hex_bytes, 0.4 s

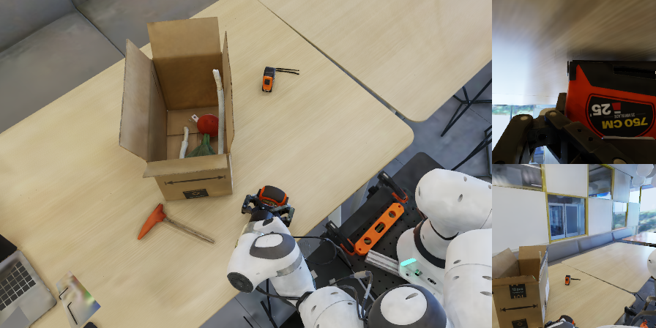R 66 1189 494, 28 48 83, -95 0 31, 76. Camera 1228, -1 89 45, 100 1 0

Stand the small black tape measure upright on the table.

7FC7FC7F6800800800000
